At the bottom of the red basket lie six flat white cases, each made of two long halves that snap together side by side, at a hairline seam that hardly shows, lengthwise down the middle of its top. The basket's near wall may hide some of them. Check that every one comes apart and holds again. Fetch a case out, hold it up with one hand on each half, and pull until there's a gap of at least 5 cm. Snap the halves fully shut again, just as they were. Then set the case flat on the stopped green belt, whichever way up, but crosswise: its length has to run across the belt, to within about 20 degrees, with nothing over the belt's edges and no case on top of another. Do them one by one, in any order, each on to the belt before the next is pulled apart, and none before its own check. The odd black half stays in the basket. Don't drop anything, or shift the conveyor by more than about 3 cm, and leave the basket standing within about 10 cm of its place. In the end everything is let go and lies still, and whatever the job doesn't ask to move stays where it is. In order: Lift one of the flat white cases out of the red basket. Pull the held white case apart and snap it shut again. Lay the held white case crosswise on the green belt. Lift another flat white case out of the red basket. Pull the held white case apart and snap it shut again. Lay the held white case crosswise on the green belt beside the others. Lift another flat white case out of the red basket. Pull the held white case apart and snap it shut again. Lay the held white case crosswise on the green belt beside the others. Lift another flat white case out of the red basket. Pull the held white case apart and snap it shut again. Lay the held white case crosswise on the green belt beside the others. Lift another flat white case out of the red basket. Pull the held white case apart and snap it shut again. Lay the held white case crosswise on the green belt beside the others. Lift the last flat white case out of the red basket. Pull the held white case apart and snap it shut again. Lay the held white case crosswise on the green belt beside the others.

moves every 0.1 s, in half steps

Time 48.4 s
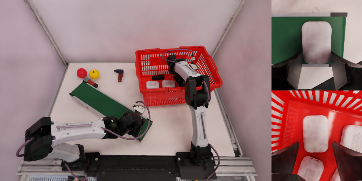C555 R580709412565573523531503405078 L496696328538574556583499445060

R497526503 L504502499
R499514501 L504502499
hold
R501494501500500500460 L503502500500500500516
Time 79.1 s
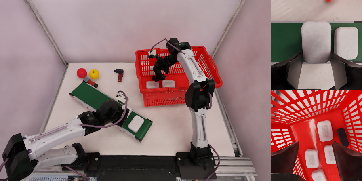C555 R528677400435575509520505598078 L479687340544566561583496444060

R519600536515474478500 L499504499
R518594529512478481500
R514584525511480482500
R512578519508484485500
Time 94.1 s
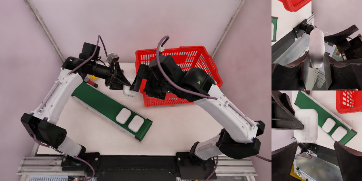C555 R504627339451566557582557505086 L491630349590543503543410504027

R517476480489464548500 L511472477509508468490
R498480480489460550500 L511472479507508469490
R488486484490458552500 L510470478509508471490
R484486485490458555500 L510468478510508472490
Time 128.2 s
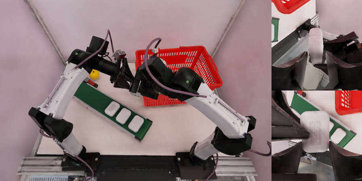C555 R499630341460568561586550500060 L497628349585553502553415499035

L504504510499496501460
L504502507499498501472
L504502507500500500473
L503502506500500500473
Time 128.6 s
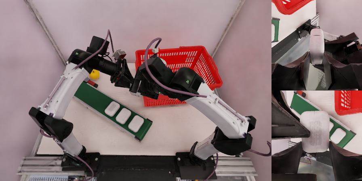C555 R500630341460568561587550500060 L497628350585553502553415499027

L503502506500498500473
R499500499500498500528 L501500504
R499500499500498500528 L501500504
R499500499500498500526
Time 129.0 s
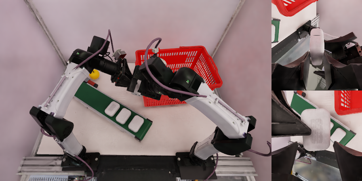C555 R500630341460569561586550500085 L498629351584554503554416501027

L500496497
L498494491
L498494491
L498494491
R506490492500498500500 L471482486499504487490
R514480485499494499500 L444468480500506476490
R512480484499494499500 L446468476500508476490
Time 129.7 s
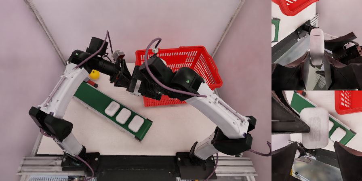C555 R500630340459569560586550501086 L495629351586551503551414503027

R521470481495486510500 L463470474504508472490
R526468482493480519500 L492478467506510471490
R528472483490472531500 L506492465503512470490
R528470486491470541500 L511490474503508470490
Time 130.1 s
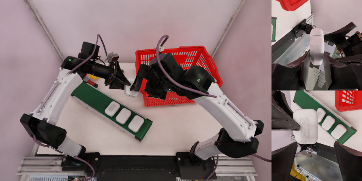C555 R504627339450568554582557504086 L491629349590543503543410503027

R511474488492466548500 L512484481506506471490
R495478488492462551500 L511482482504506472490
R483484491492460553500 L511480482504506472490
R479484492493460555500 L511480482506508473490
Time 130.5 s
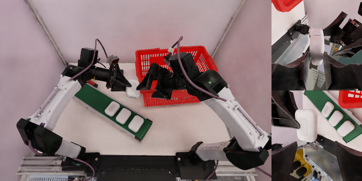C555 R508629339432560543568573506086 L493630348594533504533406502027

R478482490494460556500 L511484479504508475490
R479476492496460558500 L511484479505508476490
R479474492495460561500 L508486479504506478490
R481474490494462562500 L508486479504506478490
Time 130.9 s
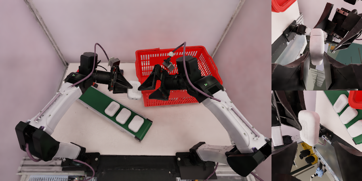C555 R507632340415544529548587508086 L494631346597525503525403502027

R479476489491462562500 L507486481504506478490
R481474488491464562500 L508486479505506476490
R481470488493466561500 L508488482504506475490
R484470488493468558500 L508488482504504475490
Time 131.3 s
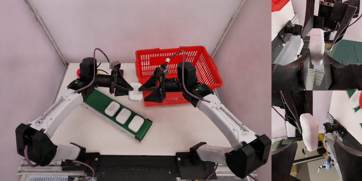C555 R504635340405526516527596505086 L495632345599517502517401502027

R489462488498474542500 L505484485507504481490
R490460492500478535485 L505480485508504482490
R489466497499482528485 L504480483508502482490
R487486498493484525489 L504488483507502481490
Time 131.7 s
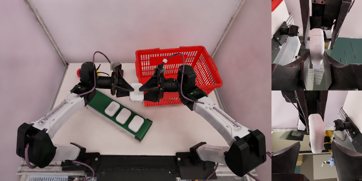C555 R502632339400506506507600505072 L496632343600508501508400501027

R485498498489486515482 L504494483505502482490
R485494495492488510482 L505492485505502482490
R485490492496492504487 L503490489505500485490
R489492491497494503500 L503492492503500489490
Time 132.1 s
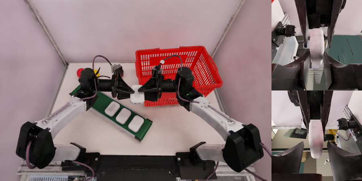C555 R501632339400502502502600502055 L497632341600501500501400500027

R493496495496496501500 L501492499503498492490
R496496501 L500496500
R496498501
R496498501 L501506501
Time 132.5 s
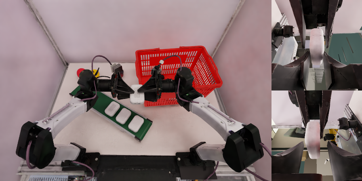C555 R500632338400501501501600502055 L497631340600498499498400498027

R496498501 L501506504
L501502504
L501502504
R500496500 L501502504
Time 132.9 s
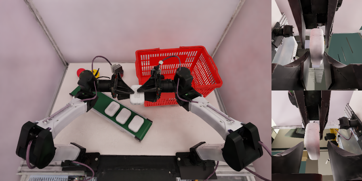C555 R500633339400502501502600499055 L497631340600498499498400498027

R500494500 L501502504
R500494500 L501502504
R500494500 L501500504
R500494500
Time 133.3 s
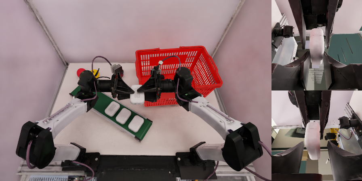C555 R500632338400502500502600499055 L497631341600498500498400498027

R500494500
R500496500
hold
hold
hold
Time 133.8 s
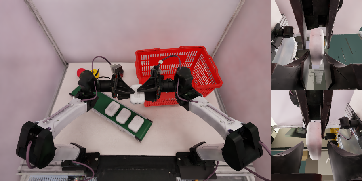C555 R500632339400501500501600500055 L497631341600498501498400498027

R500500500500500500460
R500500500500500500460
R500500500500500500460
R500502500500500500474
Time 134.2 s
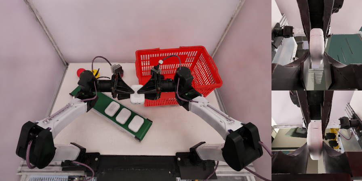C555 R500632338400501500501600500028 L497631341600498501498400499027

R500502500500500500474
R500502500500500500474
R511500501503500500490 L490500501
R523498501504500499490 L479500500
R535498500 L465502500
R547498498 L453502496
R557498497 L444500497
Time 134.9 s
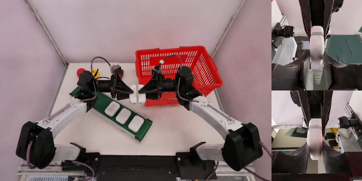C555 R503632340400502501502600500028 L495632342600498502498400500027

R563496492 L437498492
R548500484 L453494483503508500490
R538508482 L461496478503510500490
R525514489 L473496482503508500490
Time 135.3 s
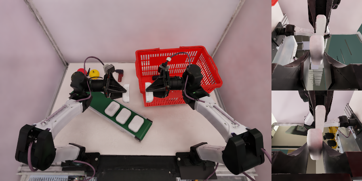C555 R509629339400500500500600504028 L488632342600498502498400500027

R516518491 L481498482503506500490
R503518492 L494498484
R496516493 L504496486
R486516494 L513496488
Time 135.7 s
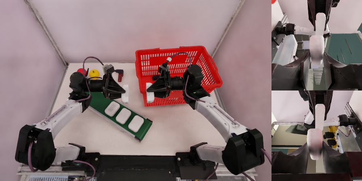C555 R510629339400500499500600504028 L488632342600498502498400500027

R479516497 L519496491
R479516497 L519496494
R480516505 L518494500
R482516510496506498490 L517492504
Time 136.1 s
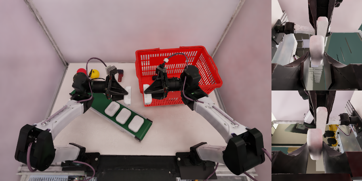C555 R506629337400500497500600503028 L491633340600498499498400500027

R481516512496506498490 L518490505
R482514510497506497490 L515488505
R484510509 L515488508
R484508509 L517490509
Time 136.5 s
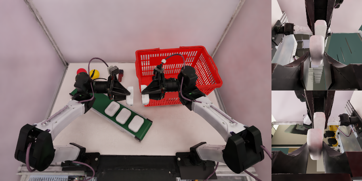C555 R504631337400501497501600502028 L493632340600498500498400500027

R487506509 L514490509
R491506511 L508492509
R497504511 L504492507
R498502510 L501492507
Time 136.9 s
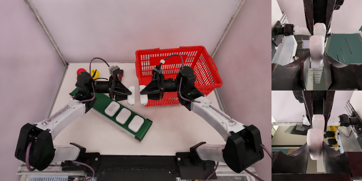C555 R503631337400501497501600502028 L494632340600498500498400500027

R498502510 L501492507
R500502508 L503490506
R498502507 L501492504
R500504506 L501496504
